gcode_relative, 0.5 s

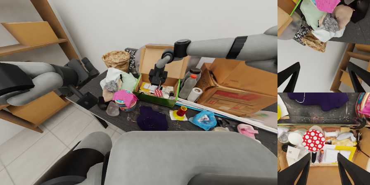R 461 -51 175, -2 1 -100, 32 95 0, 51. L 325 267 324, 79 0 -61, -35 82 -46, 89. Base. Camera 63 60 508, 70 1 -71, 0 -100 -1

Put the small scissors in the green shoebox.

T1 G91 G1 X-28.8 Y-66.0 Z0.8 A-0.2 B0.7 C-5.6 S51.9
T2 G91 G1 X0.0 Y0.0 Z0.0 A0.0 B0.0 C0.0 S89.1
